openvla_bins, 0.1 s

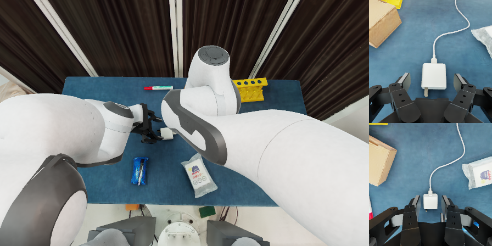R 23 -28 749, -12 37 92, 11 93 -36, 35. L -104 26 859, 64 20 74, 12 93 -35, 70. Camera 879, 0 -36 -93

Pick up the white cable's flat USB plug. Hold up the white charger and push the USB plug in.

128 128 128 128 128 128 106 124 123 116 128 128 128 210
